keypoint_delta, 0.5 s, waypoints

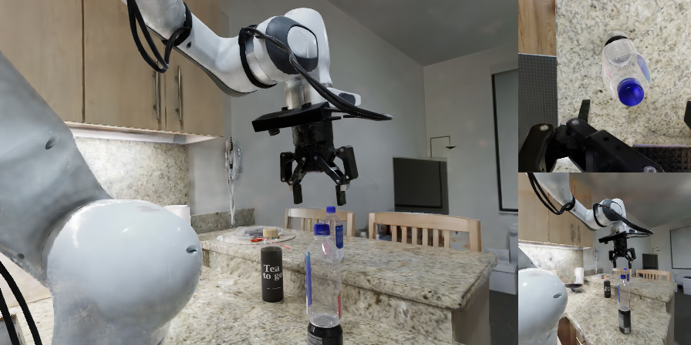R 112 49 568, 7 99 8, -75 0 66, 87. Camera 274, 0 -3 100, 100 3 0

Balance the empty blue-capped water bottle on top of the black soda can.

R497457499503499497496499502
